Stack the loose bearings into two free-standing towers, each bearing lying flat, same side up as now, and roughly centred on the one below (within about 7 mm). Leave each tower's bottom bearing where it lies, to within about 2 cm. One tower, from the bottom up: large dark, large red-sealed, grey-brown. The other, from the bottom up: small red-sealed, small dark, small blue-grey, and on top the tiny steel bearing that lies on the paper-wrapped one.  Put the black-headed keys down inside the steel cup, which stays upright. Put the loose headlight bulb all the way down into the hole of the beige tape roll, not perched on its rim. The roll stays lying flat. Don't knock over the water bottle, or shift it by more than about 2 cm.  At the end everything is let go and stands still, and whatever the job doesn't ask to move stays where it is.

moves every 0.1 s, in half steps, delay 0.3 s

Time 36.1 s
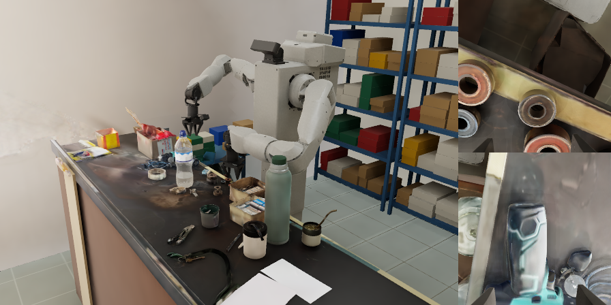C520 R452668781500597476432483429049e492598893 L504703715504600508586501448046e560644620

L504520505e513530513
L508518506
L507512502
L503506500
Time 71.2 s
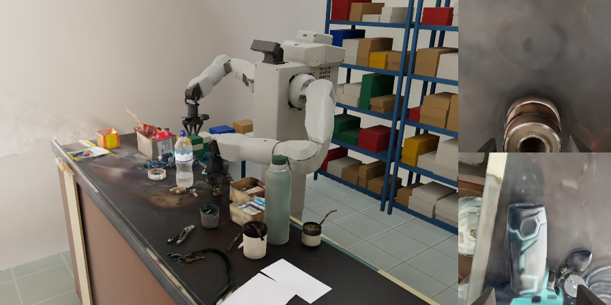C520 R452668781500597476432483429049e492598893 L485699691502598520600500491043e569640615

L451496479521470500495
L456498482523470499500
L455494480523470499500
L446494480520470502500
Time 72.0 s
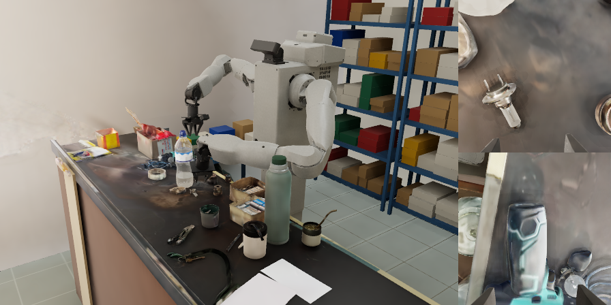C520 R452668781500597476432483429049e492598893 L463690683484589543595502531038e570647618

L442512525511474501500
L467508520507486499500
L471508519504490499500
L466508515504486502500
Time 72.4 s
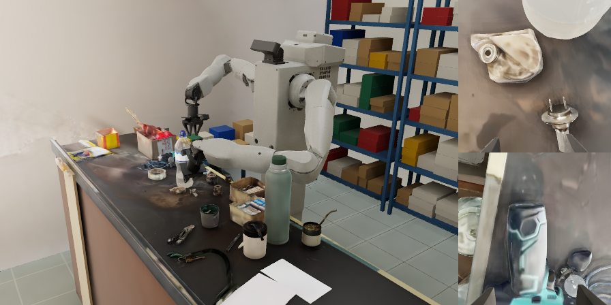C520 R452668781500597476432483429049e492598893 L451691684472584546587501550038e567654623

L463508515504484502500
L480508514503492500500
L489512517502496499500
L488512510503496500500
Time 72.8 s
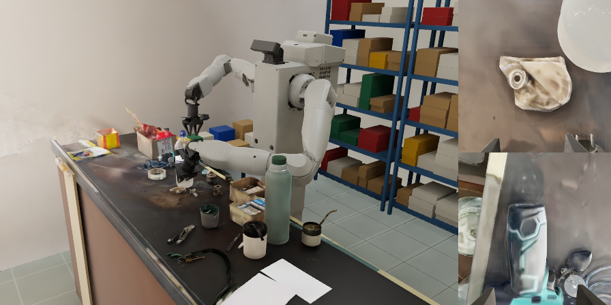C520 R452668781500597476432483429049e492598893 L443692686466583545581502558038e564658627

L485512507503496500500
L488510510502496499500
L488506507e491496502
L488506507503496500500e492494499
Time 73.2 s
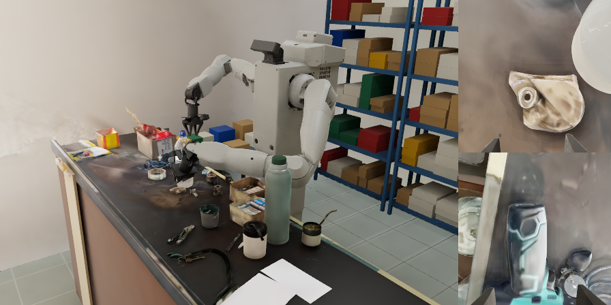C520 R452668781500597476432483429049e492598893 L441695689466583545580500560038e561660630

L490508506
L491504502
L494498502
L496496501
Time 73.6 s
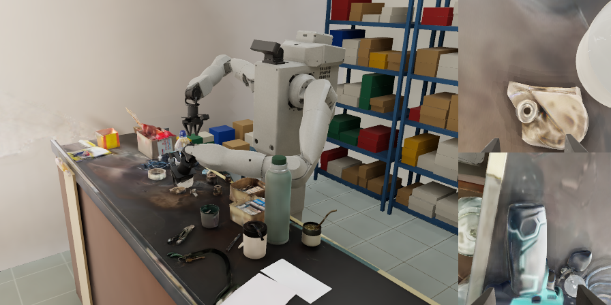C520 R452668781500597476432483429049e492598893 L440697691465582545578499562038e560661631

L497498500
hold
hold
L497502503
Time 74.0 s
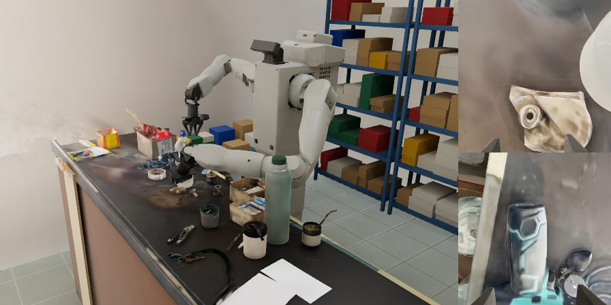C520 R452668781500597476432483429049e492598893 L439697691465582545578499562038e559661632

L494506505
L494506505
L494506508
L495510509
L495510507
L496510508e495492497
L495510509e493490495
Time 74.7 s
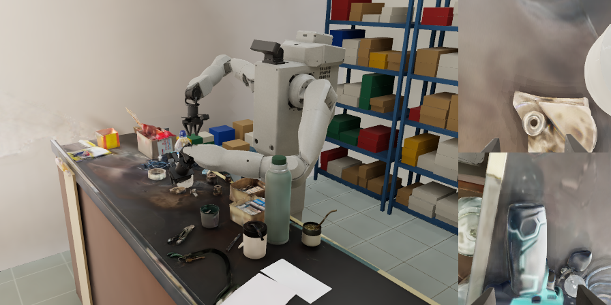C520 R452668781500597476432483429049e492598893 L437698692465582545578499563038e558661632

L497506505
L493502501
L491506502
L495506504
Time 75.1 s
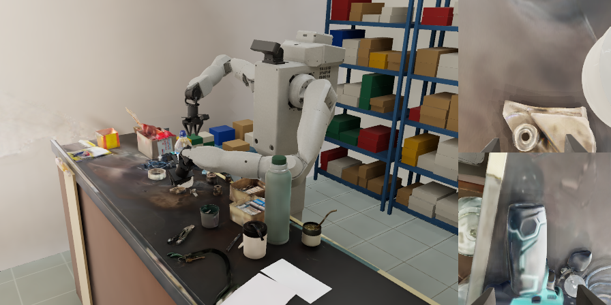C520 R452668781500597476432483429049e492598893 L437701694466582545578498562038e557661633

L497510505
L498514504e498492494
L497510503e498488491
L503508500
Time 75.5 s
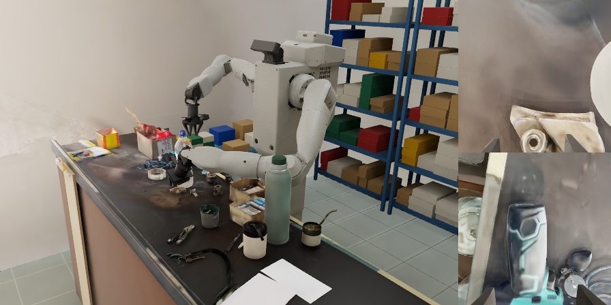C520 R452668781500597476432483429049e492598893 L436701694465582545578499562038e556661633

L497500497
L497502497
L499508498
L500510497
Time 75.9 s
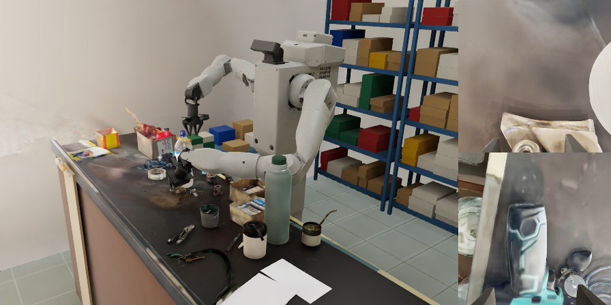C520 R452668781500597476432483429049e492598893 L436704695465582545578499562038e556660633

L500510500e501490492
L500510500e498488491
L500500500
L500500500
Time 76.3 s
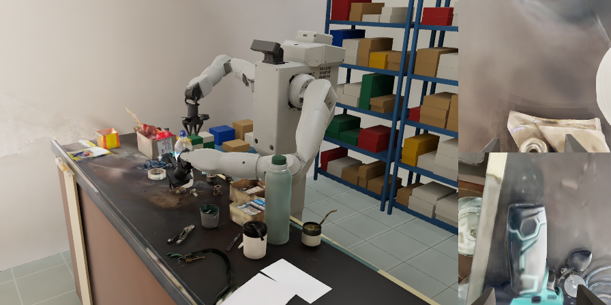C520 R452668781500597476432483429049e492598893 L435705695464582545578500563038e555659633

hold
hold
L502502499500500500462
L502502499500500500462
L502500499500500500477
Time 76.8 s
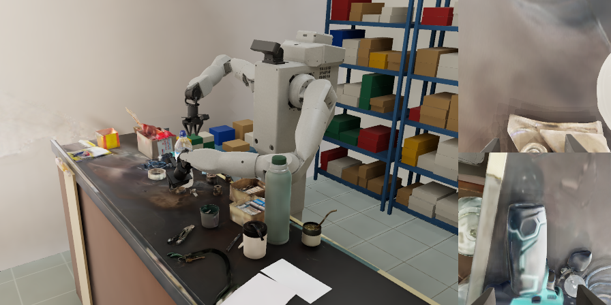C520 R452668781500597476432483429049e492598893 L435705695465582545578499562038e555658632

L502500499500500500484
L500500500500500500484
L500500500500500500484
hold
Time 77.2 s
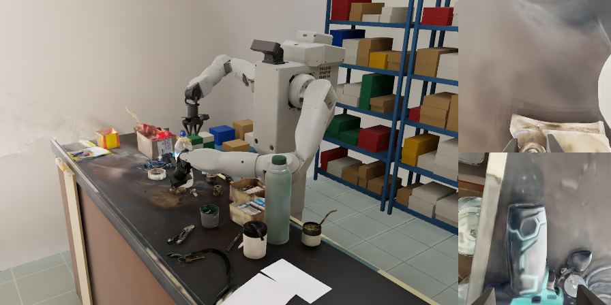C520 R452668781500597476432483429049e492598893 L434704695464582545578500562017e556658632

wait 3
L510486494503498500490
L521470485505498503490
L538462484513494513490
L547464479520486517490
L564482486523486518490
L574496498524488516490e612530487
L576498512520490512490e600522489
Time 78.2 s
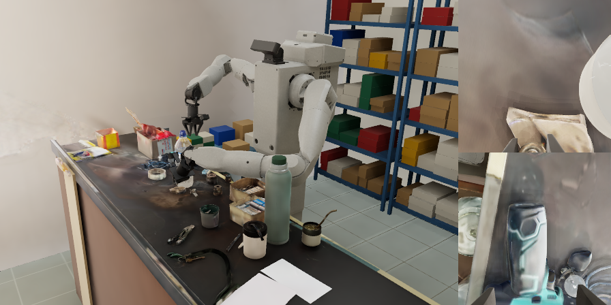C520 R452668781500597476432483429049e492598893 L438694693455574550575502566017e564661629

L574492514513492510490
L568490516506496508490
L567490524504500505490
L566496526500504500490
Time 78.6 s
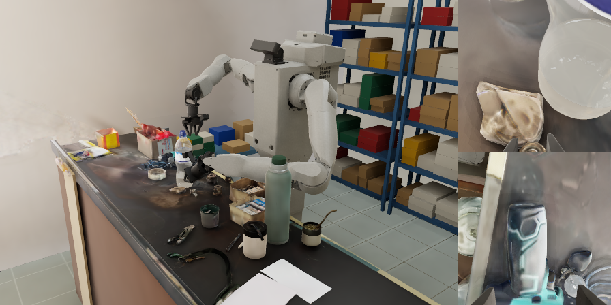C520 R452668781500597476432483429049e492598893 L452694695444562555570499572017e583666627

L563496528497504497490
L561498530496504495490
L563500531495504494490
L564502533494502492490
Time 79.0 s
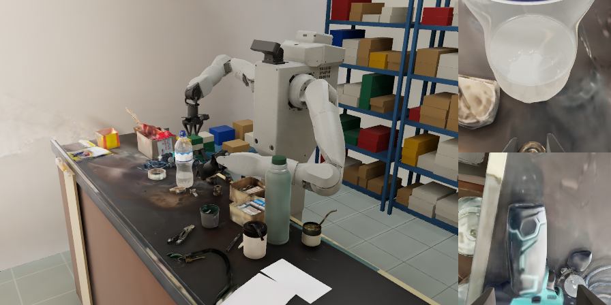C520 R452668781500597476432483429049e492598893 L464691700444560557571500570017e593666626

L563502531491498492490
L561498532491496492490
L562498537492494491490e522494495
L562498537494492490490e519496497
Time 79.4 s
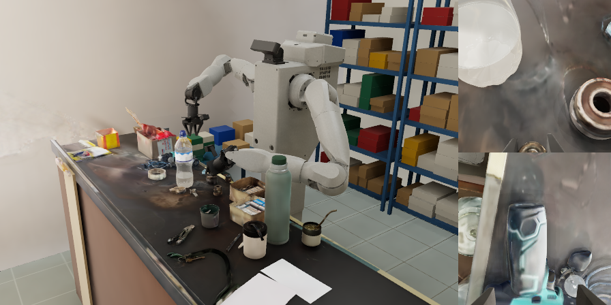C520 R452668781500597476432483429049e492598893 L476691706447565554571501570017e599665625

L565498534491490489490
L556490529489484491490
L561496538493484488490
L545496525494490490490e470446458
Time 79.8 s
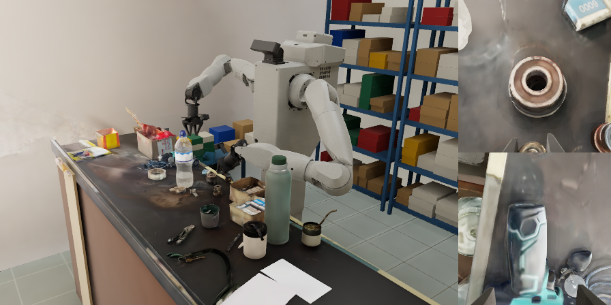C520 R452668781500597476432483429049e492598893 L488691713449572546567500574017e602665625

L528482505489486496490e468452464
L525484508490488498490
L527488517495492497490
L525496518498494494490e479490494
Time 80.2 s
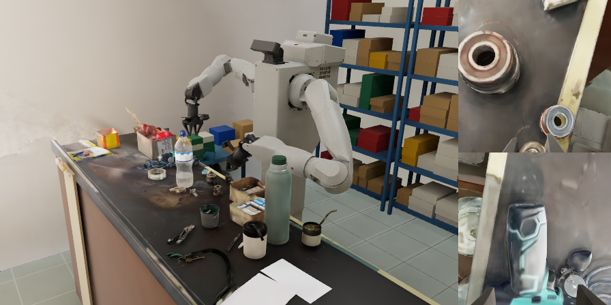C520 R452668781500597476432483429049e492598893 L497691719450578538559499581017e600661622

L514504517499496496490e472488492
L495500512498496501490
L488500507497496503490
L499506514e465486493
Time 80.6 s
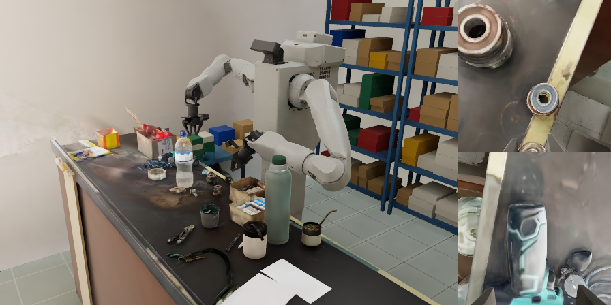C520 R452668781500597476432483429049e492598893 L504692722453582534555497583017e597658620

L502512514500498497490e463478487
L496508508499496498490
L482494500495496504490
L493496504e475482492
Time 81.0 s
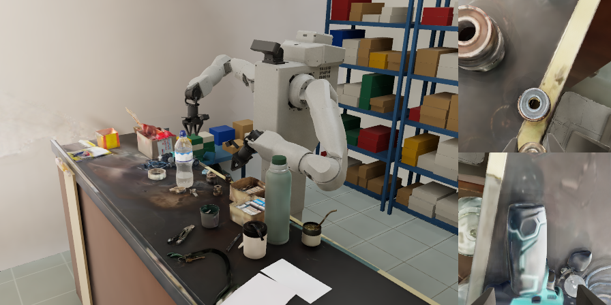C520 R452668781500597476432483429049e492598893 L505695725454583532554497584017e593658620

L501500507e481480490
L495496497
L486490493
L497498500
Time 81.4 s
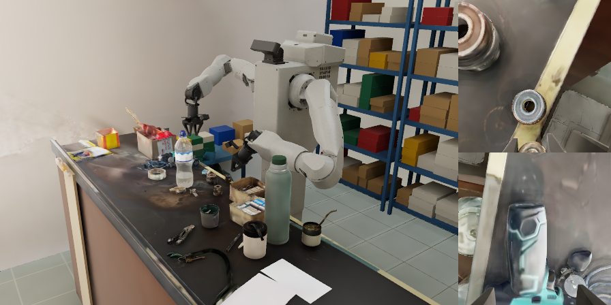C520 R452668781500597476432483429049e492598893 L505695725454583531553498585017e589655619

hold
hold
L491508505
L484516508
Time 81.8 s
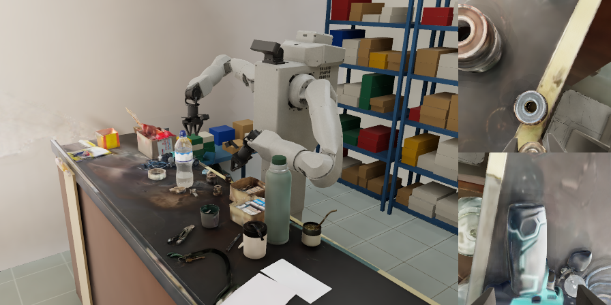C520 R452668781500597476432483429049e492598893 L503694724452582530552500585017e587654618

L481522511e469494500
L483520511e467488499
L484510506
L481504503
L488508505
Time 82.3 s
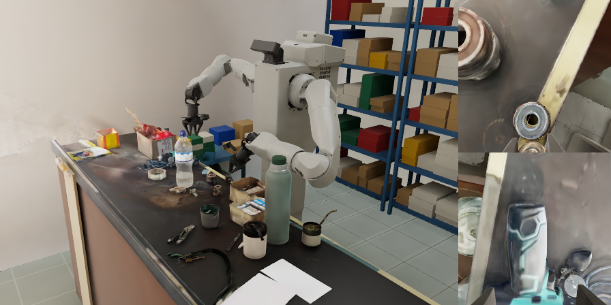C520 R452668781500597476432483429049e492598893 L501699726452583529552500585017e584654619

L490510506
L494506505
L494506505e487492497
L494508505e486494499
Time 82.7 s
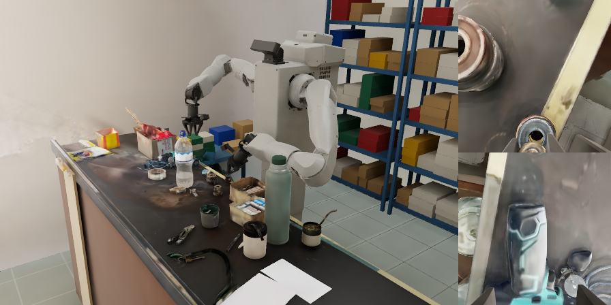C520 R452668781500597476432483429049e492598893 L497699726451582529551501586017e581654619

L491506502
L491502502
hold
hold
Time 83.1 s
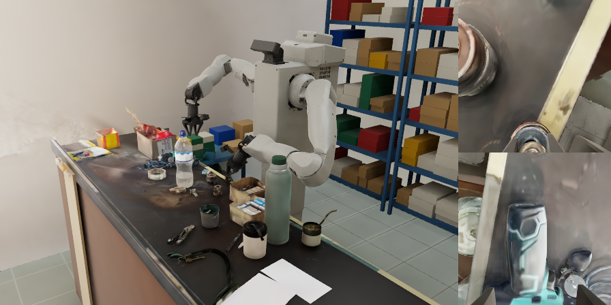C520 R452668781500597476432483429049e492598893 L497701727451582529552501586017e579654619

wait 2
L500500500500500500514
L500500500500500500512
L500500500500500500510
hold
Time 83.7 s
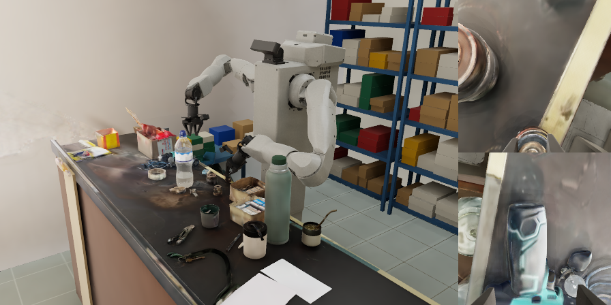C520 R452668781500597476432483429049e492598893 L496701728451582529552500586018e579654620

hold
hold
L503486487
L506472476502502499500
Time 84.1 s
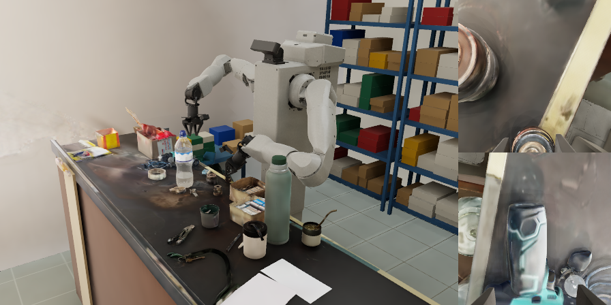C520 R452668781500597476432483429049e492598893 L496701728451582529552500586027e579653619

L489472459502506499500
L471482441502508499500
L458494431502508499523
L451496429499506498523
L455496434500506497513
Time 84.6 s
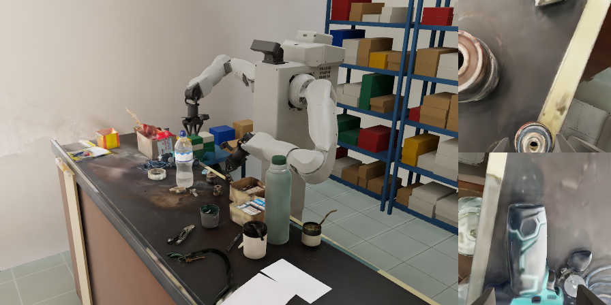C520 R452668781500597476432483429049e492598893 L495697725454581536557495582027e580648616

L456494438500508497500
L456494438500508497500
L452494433502508499500
L455496436502508499500
